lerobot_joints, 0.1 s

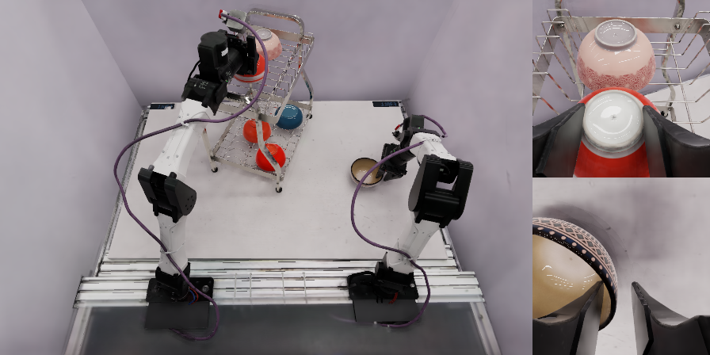R joints -15 110 79 -45 -11 3, 371 -374 49, 26 11 -96, -26 -95 -18, 25. L joints -22 121 136 -22 0 0, 571 81 414, 92 -37 -10, -37 -93 1, 51. Camera -173 18 949, 52 2 -86, -1 -100 -3
{"right_j1.pos": -15.1, "right_j2.pos": 110.2, "right_j3.pos": 78.9, "right_j4.pos": -45.1, "right_j5.pos": -10.5, "right_j6.pos": 3.0, "right_grip.pos": 29, "left_j1.pos": -21.5, "left_j2.pos": 120.5, "left_j3.pos": 136.5, "left_j4.pos": -21.6, "left_j5.pos": 0.2, "left_j6.pos": -0.3, "left_grip.pos": 59}

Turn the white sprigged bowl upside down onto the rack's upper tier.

{"right_j1.pos": -15.1, "right_j2.pos": 110.2, "right_j3.pos": 78.9, "right_j4.pos": -45.2, "right_j5.pos": -10.5, "right_j6.pos": 3.1, "right_grip.pos": 0, "left_j1.pos": -21.6, "left_j2.pos": 120.4, "left_j3.pos": 138.5, "left_j4.pos": -23.8, "left_j5.pos": 0.2, "left_j6.pos": -0.3, "left_grip.pos": 82}
